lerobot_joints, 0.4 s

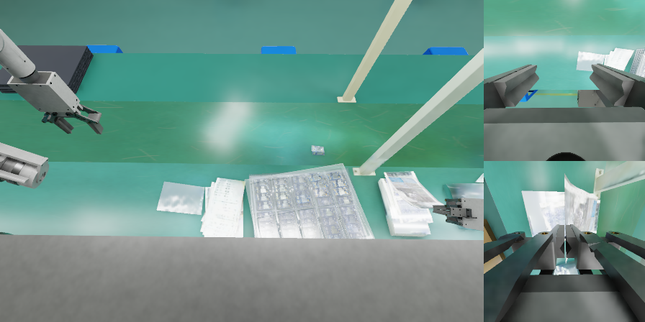R joints 62 -21 -113 -97 37 25 -31, 334 -689 203, 35 -2 -94, 93 -5 35, 2. L joints 50 69 -82 -110 -47 139 -49, 495 479 445, -1 2 -100, 0 -100 -2, 74. Torso joints 126. Base. Camera 107 2 1014, 45 1 -89, 1 -100 -1
{"right_j1.pos": 62.3, "right_j2.pos": -20.7, "right_j3.pos": -113.3, "right_j4.pos": -97.5, "right_j5.pos": 37.1, "right_j6.pos": 25.3, "right_j7.pos": -31.2, "right_grip.pos": 2, "left_j1.pos": 50.4, "left_j2.pos": 68.6, "left_j3.pos": -82.3, "left_j4.pos": -110.4, "left_j5.pos": -46.7, "left_j6.pos": 138.9, "left_j7.pos": -49.3, "left_grip.pos": 100, "t1.pos": 126.0, "forward.pos": 0.0, "left.pos": 0.0, "turn_left.pos": 0.0}

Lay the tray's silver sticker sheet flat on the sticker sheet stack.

{"right_j1.pos": 64.0, "right_j2.pos": -30.1, "right_j3.pos": -117.1, "right_j4.pos": -89.2, "right_j5.pos": 30.3, "right_j6.pos": 21.5, "right_j7.pos": -32.6, "right_grip.pos": 0, "left_j1.pos": 50.4, "left_j2.pos": 68.6, "left_j3.pos": -82.3, "left_j4.pos": -110.4, "left_j5.pos": -46.7, "left_j6.pos": 138.9, "left_j7.pos": -49.3, "left_grip.pos": 100, "t1.pos": 126.0, "forward.pos": 0.0, "left.pos": 0.0, "turn_left.pos": 0.0}
